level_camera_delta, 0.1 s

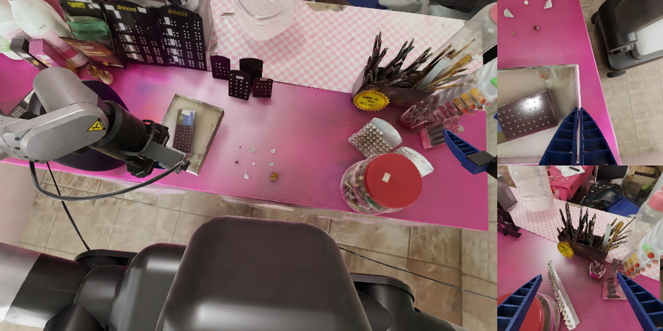R 422 472 173, -24 59 77, 96 1 29, 102. L -193 640 144, 27 96 -11, -37 0 -93, 3. Camera 718, 0 98 21, 100 0 0

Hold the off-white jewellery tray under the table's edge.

L503499500501510501497
